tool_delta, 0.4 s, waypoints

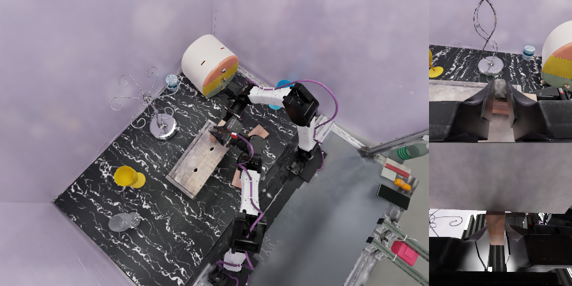R 41 868 329, -60 8 -80, 80 0 -60, 21. L 10 817 294, -87 -2 50, 50 -4 86, 22. Camera 1056, 1 96 28, 100 -1 0

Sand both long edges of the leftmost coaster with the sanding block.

R500500500500500500479 L490568480455498503478
